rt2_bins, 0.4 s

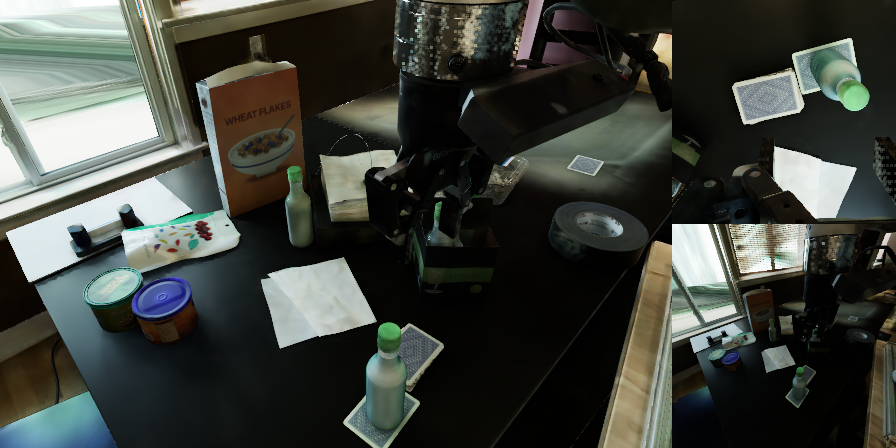R 333 193 269, 2 1 -100, 30 95 1, 62. Camera 198 505 534, 50 -63 -59, -80 -60 -3

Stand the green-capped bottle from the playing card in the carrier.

0 128 145 105 126 130 126 91
